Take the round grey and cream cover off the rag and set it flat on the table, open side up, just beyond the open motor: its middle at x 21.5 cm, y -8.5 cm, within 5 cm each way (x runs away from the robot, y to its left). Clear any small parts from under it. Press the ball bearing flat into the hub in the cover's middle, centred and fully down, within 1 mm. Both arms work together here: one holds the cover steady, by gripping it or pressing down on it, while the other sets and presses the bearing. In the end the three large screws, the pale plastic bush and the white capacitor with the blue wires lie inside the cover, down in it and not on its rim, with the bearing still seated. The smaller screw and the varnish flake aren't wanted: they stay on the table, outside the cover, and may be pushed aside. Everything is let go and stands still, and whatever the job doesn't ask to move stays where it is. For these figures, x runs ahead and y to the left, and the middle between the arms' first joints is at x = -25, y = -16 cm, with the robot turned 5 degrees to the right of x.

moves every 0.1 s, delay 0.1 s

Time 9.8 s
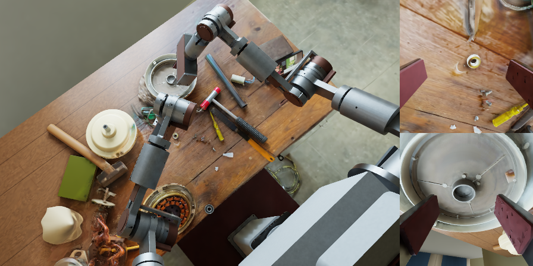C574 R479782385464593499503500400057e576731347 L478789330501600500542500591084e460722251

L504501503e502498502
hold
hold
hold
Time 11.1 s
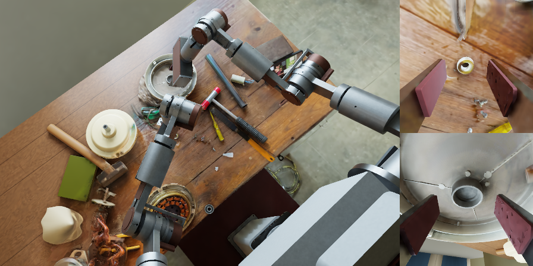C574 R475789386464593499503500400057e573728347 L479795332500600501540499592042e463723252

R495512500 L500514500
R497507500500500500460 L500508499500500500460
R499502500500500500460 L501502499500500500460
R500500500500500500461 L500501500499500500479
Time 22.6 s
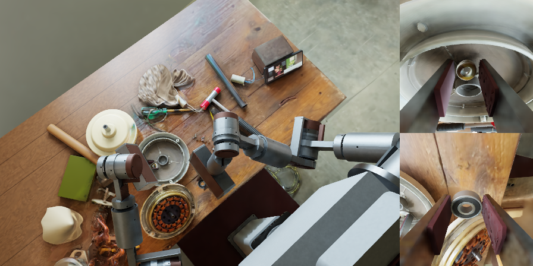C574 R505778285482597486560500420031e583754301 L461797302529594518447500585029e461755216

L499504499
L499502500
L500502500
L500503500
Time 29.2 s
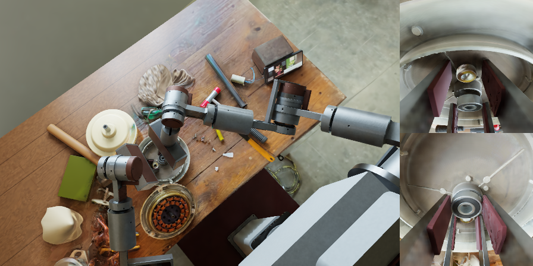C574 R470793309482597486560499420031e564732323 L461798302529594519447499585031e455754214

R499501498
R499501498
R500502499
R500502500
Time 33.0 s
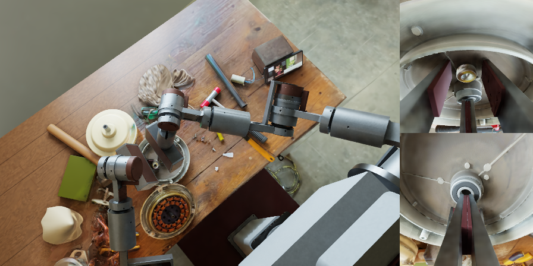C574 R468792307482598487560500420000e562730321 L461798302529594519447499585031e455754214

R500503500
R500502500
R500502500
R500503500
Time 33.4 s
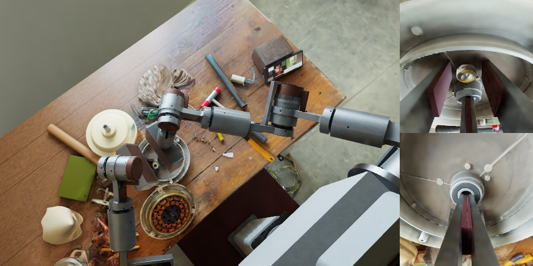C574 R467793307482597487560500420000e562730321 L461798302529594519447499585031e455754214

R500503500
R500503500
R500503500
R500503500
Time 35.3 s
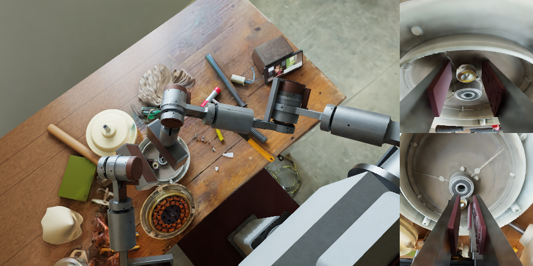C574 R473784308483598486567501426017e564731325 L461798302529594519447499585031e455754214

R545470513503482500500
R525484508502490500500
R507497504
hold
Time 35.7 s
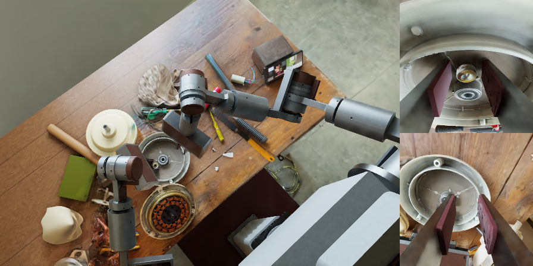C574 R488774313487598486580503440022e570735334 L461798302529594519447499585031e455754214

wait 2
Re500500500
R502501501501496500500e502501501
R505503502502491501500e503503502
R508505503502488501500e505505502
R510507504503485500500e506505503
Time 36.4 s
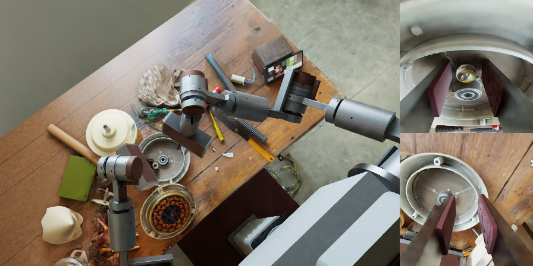C574 R489775313487598487586505448022e571735334 L461798302529594519447499585031e455754214

R512508505504482500500e506505503
R514509505505479500500e508507504
R515510505505478500500e509507504
R516510505505476500500e510508504
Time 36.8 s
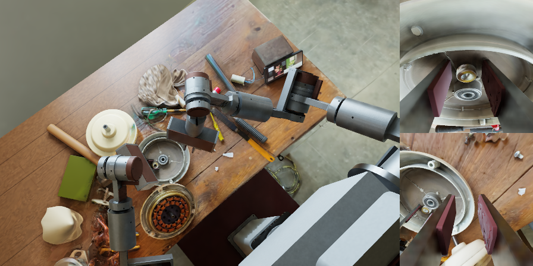C574 R494778314490599489597507477022e574738335 L461798302529594519447499585031e455754214

R517510505505475500500e511508504
R518510505504475499500e511508505
R519510505504475499500e511507505
R519510505504474499500e511508504
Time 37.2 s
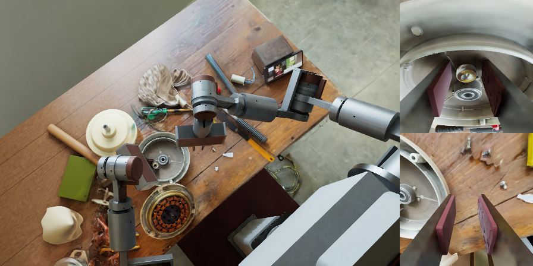C574 R501783317493600493598508516022e578741337 L461798302529594519447499585031e455754214

R518510505504475498500e511507503
R517509504503477498500e509506503
R516509503502478498500e510506503
R515508502502481498500e509506503
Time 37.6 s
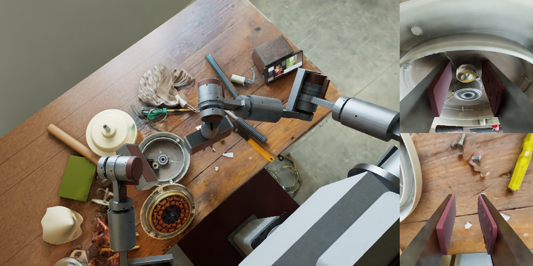C574 R509787318497600497585504552022e583744339 L461798302529594519447499585031e455754214

R512506502502484499500e508505502
R510505502502487499500e507504502
R508504502501490499500e505503502
R504502501500495499500e503502501
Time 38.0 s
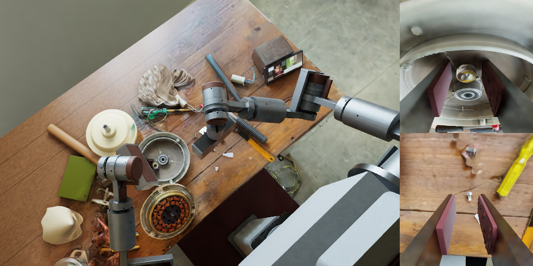C574 R514789319499600499571501571022e585746339 L461798302529594519447499585031e455754214

Re501501500
hold
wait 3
R501506500
R501512499
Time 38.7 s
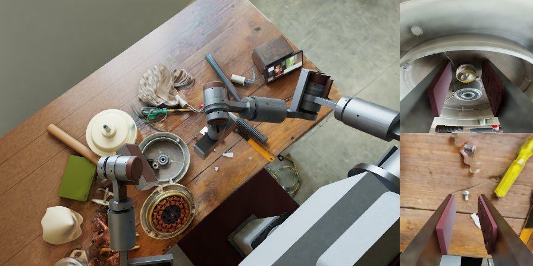C574 R514790319500600499569501573022e586746339 L461798302529594519447499585031e455754214

R501514499
R501514499501500501500
R501509499 Le492498497
R501509500 Le491498497
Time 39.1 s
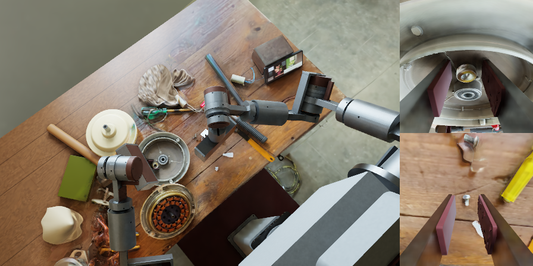C574 R515795319500600500569501573022e588748338 L461798303529594519447499585031e455754214

R500512500
R500508500
R500504500
R500504501
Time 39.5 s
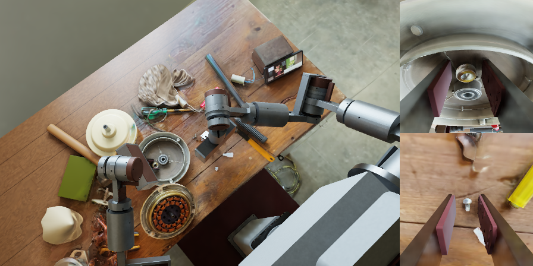C574 R515799318499600500569501573022e590750338 L461798303529594519447499585031e453753213

R500503500500500500478
R500500500500500500478
R500500500500500500494
R500500500500500500494
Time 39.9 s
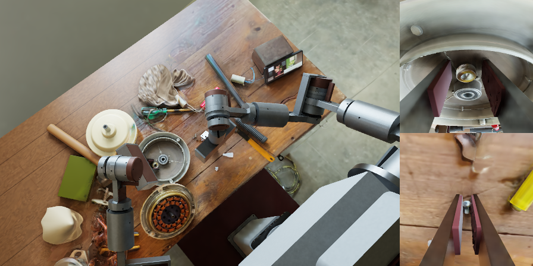C574 R515800319499600500569501573007e589750338 L461798303529594519447499585031e453753213

R500500500500500500494
R500487500 L496489497
R500475500 L492478495
R479470496498506505494 L487463493
R459468491496512510494 L484450491e479485507
R454467489496514512494 L483447491e478482509
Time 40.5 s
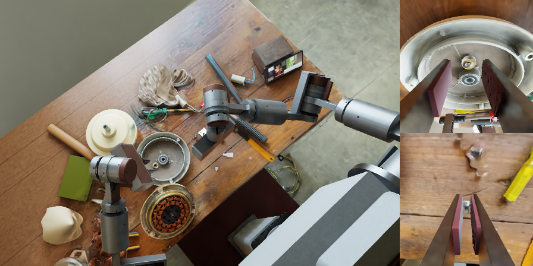C574 R510790318495600498573505568007e586747338 L458786300529594518448500585031e449751214

R454467489496514512494 L482447491
R474482494497507506494 L490470495
R494496498 L497493499
hold
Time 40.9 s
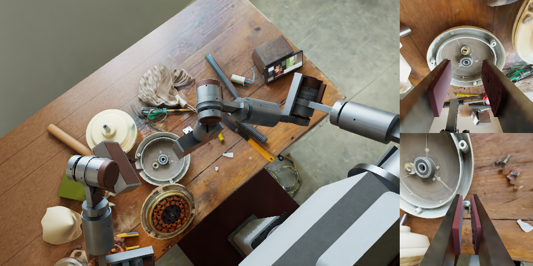C574 R495779314481598495581518556007e579743334 L452769297529594519447499585031e443744218

hold
hold
R493503501500502501494e499501496
R477513502499504503494e495503484
R464526503498505505494e493504473
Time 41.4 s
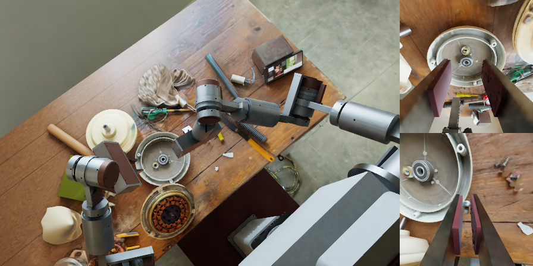C574 R492781315480598495582519554007e578743332 L452769297529594519447499585031e443744218

R462534501498506504494e492504468
R470536499498505502494e492503469
R483526499e496502479
R494510498e499501492
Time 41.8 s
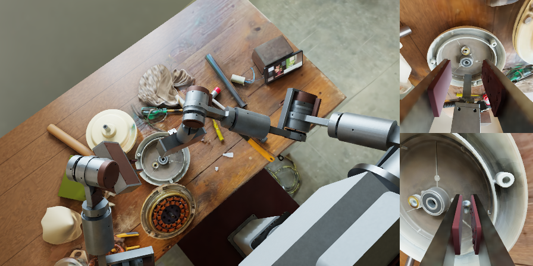C574 R479795316475597494585524548007e575745321 L452769297529594519447499585031e443744218

R499502499
hold
hold
hold
R500500500500500501514
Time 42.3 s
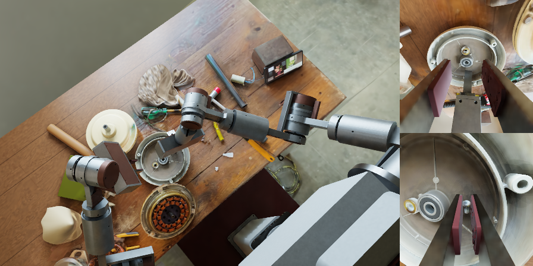C574 R478796315475597494585524547007e575745319 L452769297529594519447499585031e443744218

R500500500500500501509
hold
hold
hold
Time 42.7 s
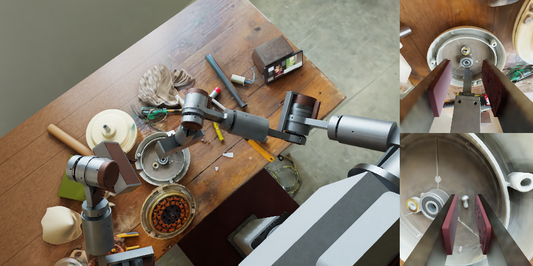C574 R477796315475597494584525548016e575745319 L452769297529594519447499585031e443744218

hold
hold
R500487500
R500475499
R515470513500507496500
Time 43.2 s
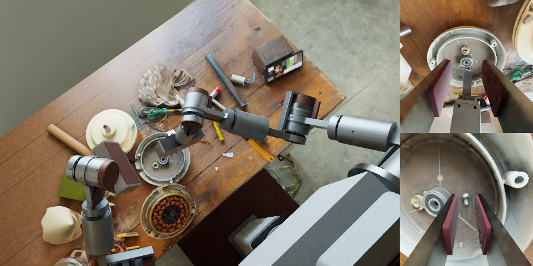C574 R478793315475597494584525548016e575744320 L452769297529594519447499585031e443744218

R530468527500515492500e499491524
R535468532500517491500e500490528
R535467534500516491500
R520481518500509495500
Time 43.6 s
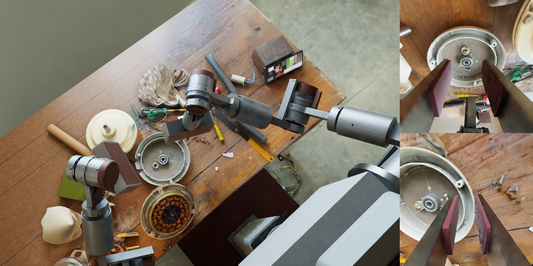C574 R490779325485599498595515529016e574741327 L452769297529594519447499585031e443744218

R504495505
hold
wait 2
R505515504500506496500e501501502
R514542513499517489500e503502505
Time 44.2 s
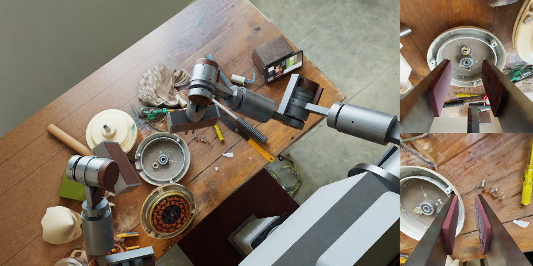C574 R493777329488599499597512522016e573740330 L452769297529594519447499585031e443744218

R517545515499519488500e504502505
R509522508500509494500e502501502
R502505502
hold
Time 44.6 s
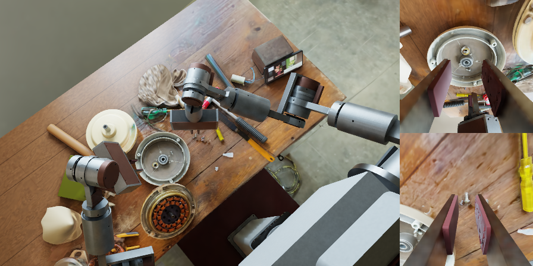C574 R498790333501600499600499503016e574740331 L452769297529594519447499585031e443744218

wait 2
R500506501
R500512501
R500514501
R500513502500500501500
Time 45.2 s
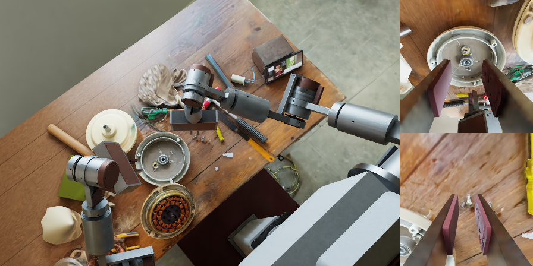C574 R497793333500600499600500503016e575741331 L452769297529594519447499585031e443744218

R501508501
R501509500
R500513500
R500509500
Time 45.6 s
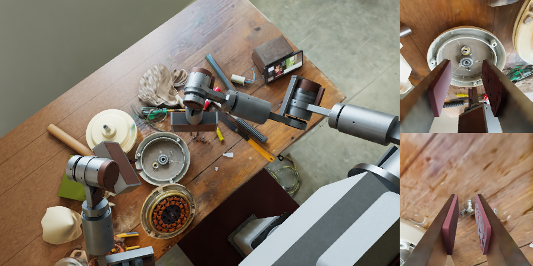C574 R497797333499600499600501503016e576742330 L452769297529594519447499585031e443744218

R500504500e502499506
R500503500e502499506
R500502501500500500484
R500501500500500500484
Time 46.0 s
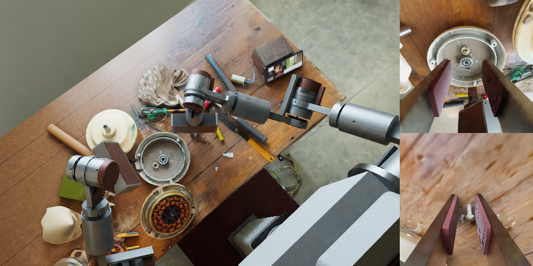C574 R497800333499600499600501503011e577743331 L452769297529594519447499585031e443744218

R501500500500500500495
R500500500500500500495
R500500501500500500495
R500487500
R500475500
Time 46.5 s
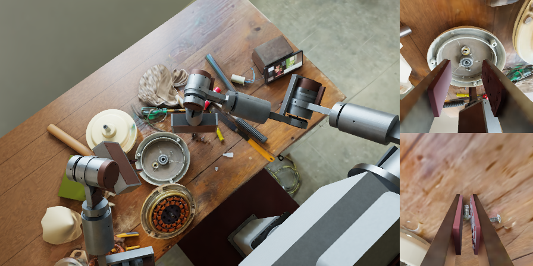C574 R498799333499600499600501504006e577742331 L452769297529594519447499585031e443744218

R484469488499500505495
R468468474498500510495
R464467468498500511495
R463466468498500511495
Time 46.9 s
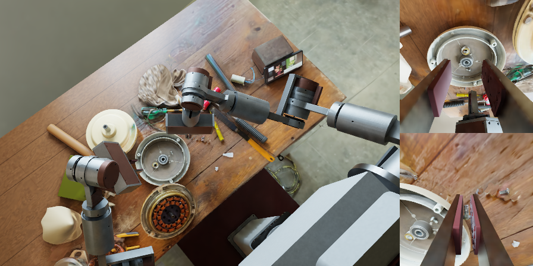C574 R490787327491600498600509503006e573740330 L452769297529594519447499585031e443744218

R479481482499500507495
R496496496
R500500500e500499505
Re500498505
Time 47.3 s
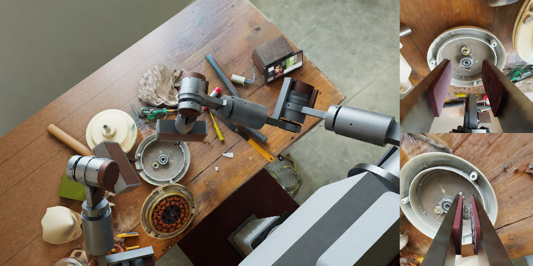C574 R482780320482598496598518503006e570737326 L452769297529594519447499585031e443744218

hold
hold
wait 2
R497517489e501504494
R492549469e503512480
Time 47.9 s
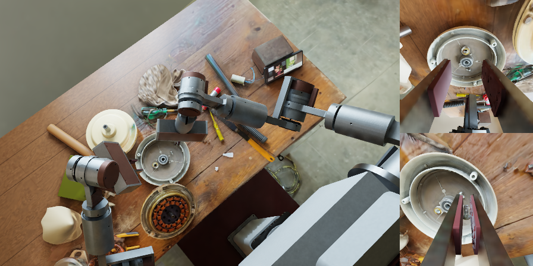C574 R482781320482598496598518502006e570738326 L452769297529594519447499585031e443744218

R493555464e503512477
R498527480e501505488
R500505496
hold
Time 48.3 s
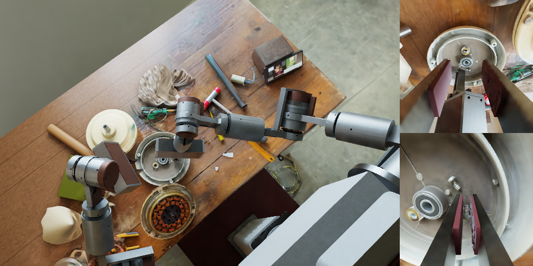C574 R480796310483598496598517503006e572741321 L452769297529594519447499585031e443744218

hold
hold
R500500500500499499514
R500500500500500499510
hold
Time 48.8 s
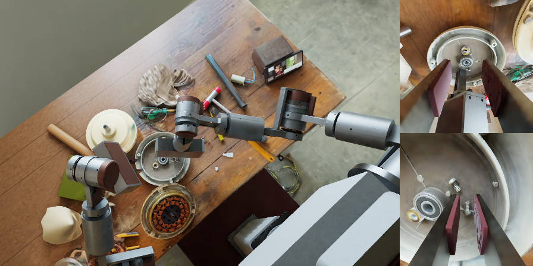C574 R480796310483598496598517503015e571741321 L452769297529594519447499585031e443744218

hold
hold
hold
hold
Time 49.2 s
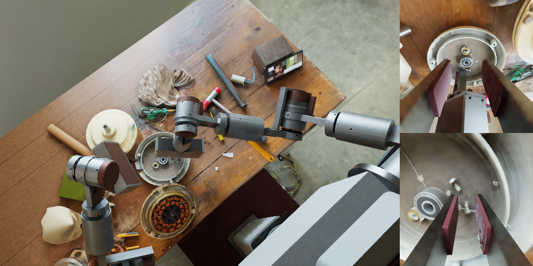C574 R480796310483598496599517502017e571741321 L452769297529594519447499585031e443744218

R500488500
R500475500
R510474509501494499511
R520478518502489497511
R523479521502489496500
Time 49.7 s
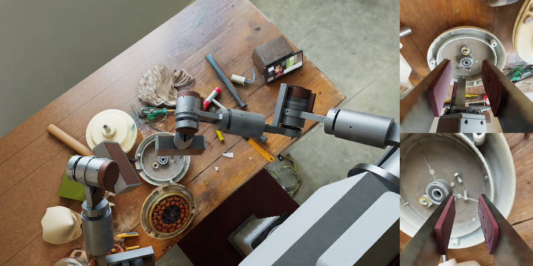C574 R483787312485599496598515509025e570739324 L452769297529594519447499585031e443744218

R523478521502488495500
R523478522502488495500e503490526
R523478522502489496500
R513487513501494498500
